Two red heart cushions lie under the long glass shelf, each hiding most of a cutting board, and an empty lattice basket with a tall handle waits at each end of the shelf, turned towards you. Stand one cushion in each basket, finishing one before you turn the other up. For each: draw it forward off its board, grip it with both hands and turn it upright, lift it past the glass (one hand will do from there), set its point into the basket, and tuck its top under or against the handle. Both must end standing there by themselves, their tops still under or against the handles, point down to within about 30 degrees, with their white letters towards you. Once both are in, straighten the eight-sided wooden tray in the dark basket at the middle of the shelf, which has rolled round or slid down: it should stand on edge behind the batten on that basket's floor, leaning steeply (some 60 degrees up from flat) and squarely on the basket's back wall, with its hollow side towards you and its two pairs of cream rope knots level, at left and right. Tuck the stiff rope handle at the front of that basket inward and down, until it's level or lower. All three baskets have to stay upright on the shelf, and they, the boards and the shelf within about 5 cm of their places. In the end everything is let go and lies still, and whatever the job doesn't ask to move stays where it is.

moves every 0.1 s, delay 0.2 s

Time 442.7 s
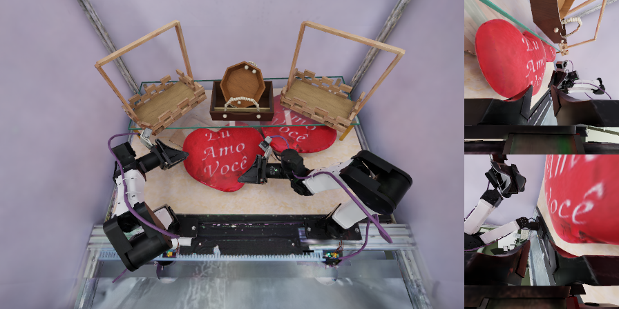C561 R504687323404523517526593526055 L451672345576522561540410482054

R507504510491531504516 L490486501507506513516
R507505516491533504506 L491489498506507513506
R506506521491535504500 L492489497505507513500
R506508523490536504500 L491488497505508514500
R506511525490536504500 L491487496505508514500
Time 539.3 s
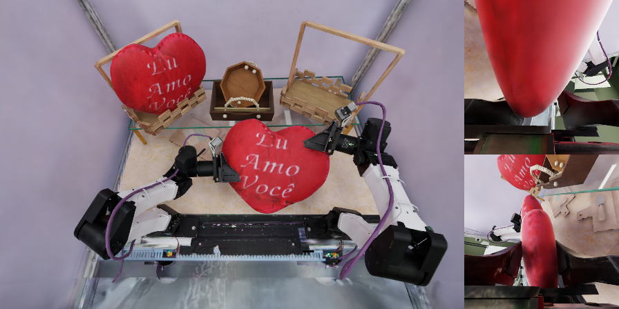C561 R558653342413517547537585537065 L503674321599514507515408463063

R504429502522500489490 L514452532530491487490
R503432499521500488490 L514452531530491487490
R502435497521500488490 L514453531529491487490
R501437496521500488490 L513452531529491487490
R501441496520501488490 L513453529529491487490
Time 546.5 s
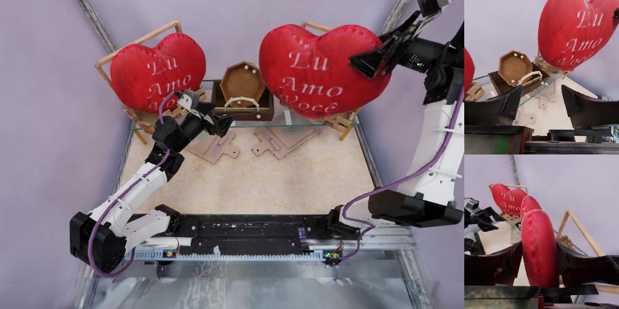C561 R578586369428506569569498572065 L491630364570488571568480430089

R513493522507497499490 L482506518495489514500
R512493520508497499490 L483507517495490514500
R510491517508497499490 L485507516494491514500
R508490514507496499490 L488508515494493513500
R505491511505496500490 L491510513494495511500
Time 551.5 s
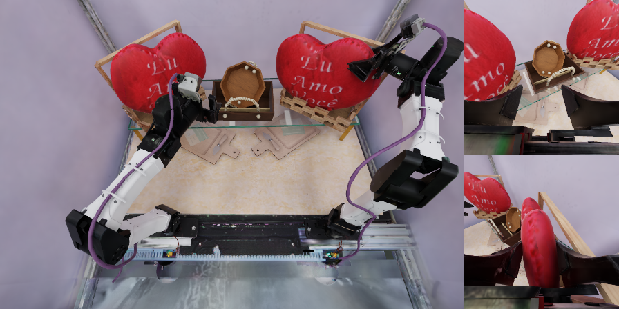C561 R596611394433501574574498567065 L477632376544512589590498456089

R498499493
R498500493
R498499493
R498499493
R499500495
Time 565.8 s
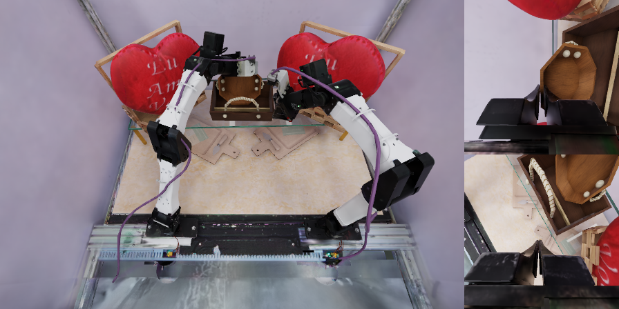C561 R533647370435566539551499586000 L504641426566550556498576435006

L502500496
L502501496
L502500498
L502500500
hold
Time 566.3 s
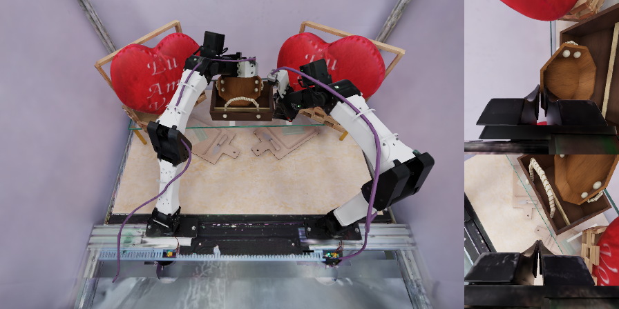C561 R533647370435566539551499586000 L504641425566551555496576435006

L502500500
L502500501
L502500501
L502500501
L501499501
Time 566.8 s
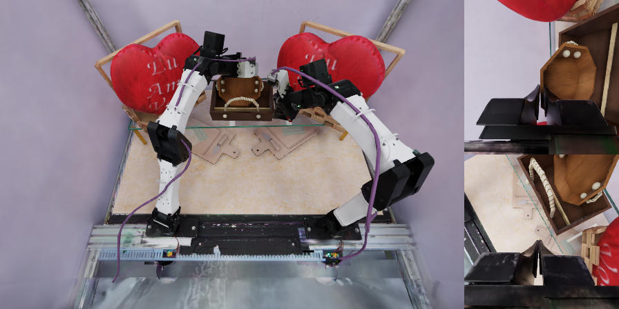C561 R533647370435566539551499586000 L504641424567551554495575434006

L501500502
hold
L502499501
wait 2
L500499502
L500499502501500499529
L500499502501500499529
L500499501501500500525
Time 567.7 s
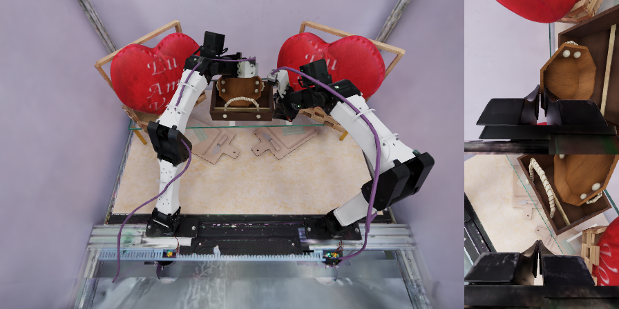C561 R533647370435566539551499586000 L505641424567551554496575434007

L498504499
L498506498
L497506498
L497506498
L494503495
L490500493
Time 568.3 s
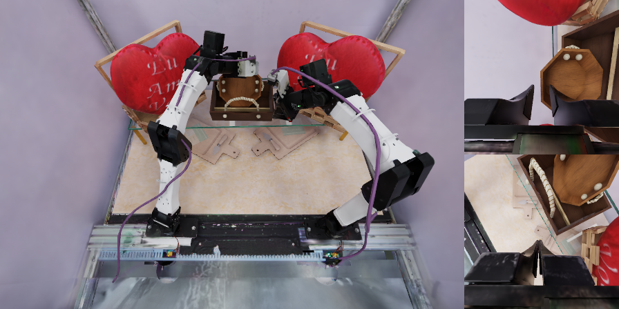C561 R533647370435566539551499586000 L506640425569549554497577436033

L481490484
L472475475
L471471474
R487505506 L466469473
R474509513 L465471475
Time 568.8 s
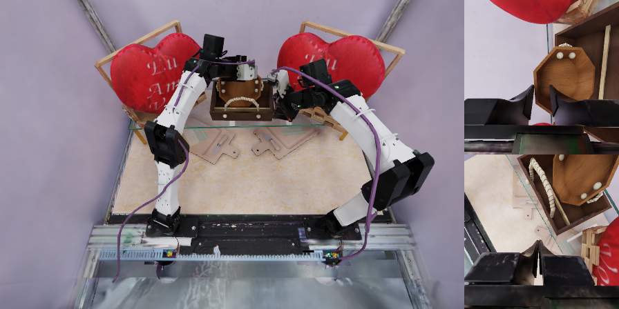C561 R533647370435566539551499586000 L504642421568551553495575433034

R469511517 L469479475
R462511523 L468476472
R462509526503504501500 L468473470
R466503527505505502500 L470475471
R469502532505505502500 L467473469
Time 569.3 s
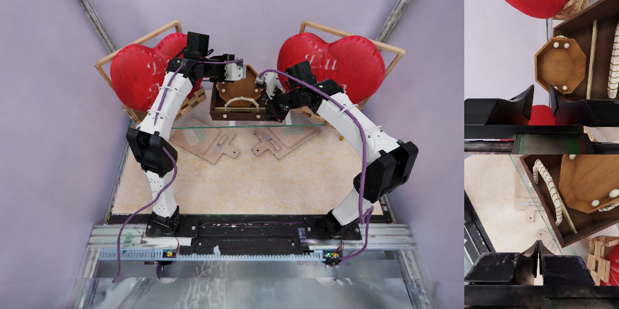C561 R524653373435568534548502588000 L493635414567551553496574433034

R474500537505505501500 L466474466
R481497535505505501500 L471481471
R488497537504504501500 L470480469
R495497537503503501500 L470480467
R498494534502503501500 L474486470
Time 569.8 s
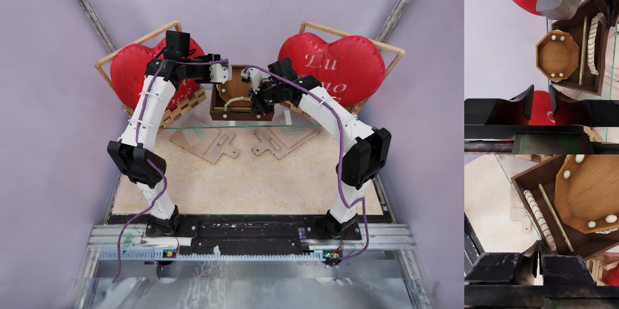C561 R514656383435567537550501587000 L483627405567550555497576435034

R499504533 L481489477
R502512531 L490493485
R501511524 L495499490
R501514521 L495500493
R502514516 L495500493
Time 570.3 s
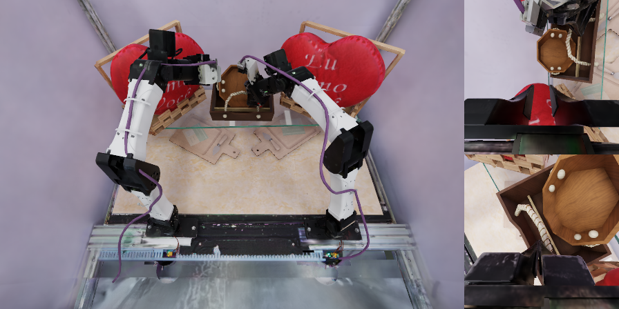C561 R512656395435565539551500586000 L476623398568549555497576435034

R502514515 L495499494
R502512514 L495498494
R502512514 L496497495
R502510513 L498496496
R502509513503501500500 L499496498
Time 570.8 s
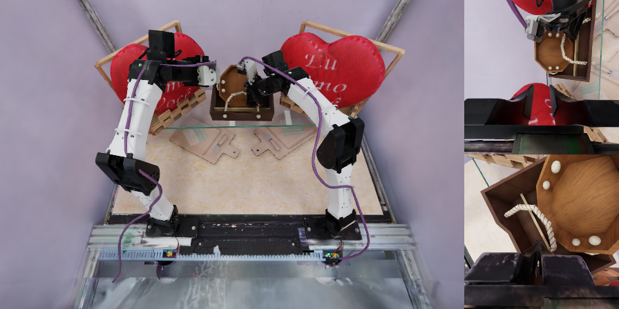C561 R512661399435567537551502586000 L476624398568551554496575434034

R502510513504501500500
R502513513503501500500
R502516513 L500501502
R503515511 L500501502
R503514510 L500501502
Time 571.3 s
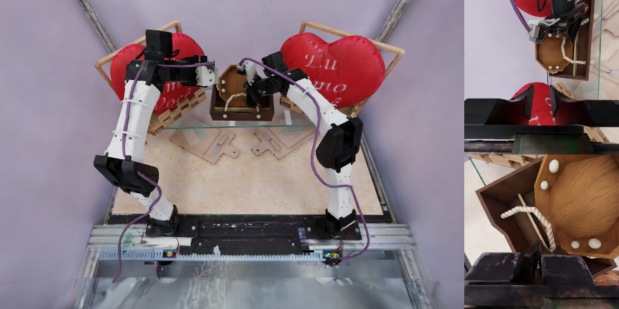C561 R511663400435566538551501586000 L475622396568550554496576435034

R504512509
R504511509
R504510508
R504511508
R504510508
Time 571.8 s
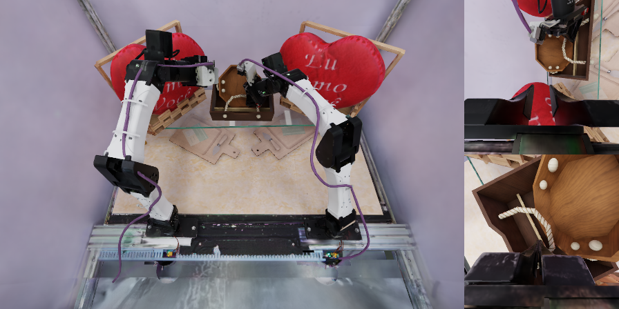C561 R511664401434565538551501586000 L475622396568550554496576435034

R504507507
R503503505
R503500503
R503498502
R502498502
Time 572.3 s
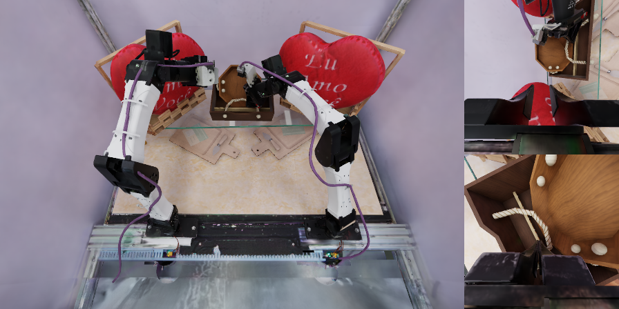C561 R511667402434565538550501586000 L475622396568550554496576435034

R502497502
R502497501
R502497501
R502498501
R502497501
R502498501
R502497501
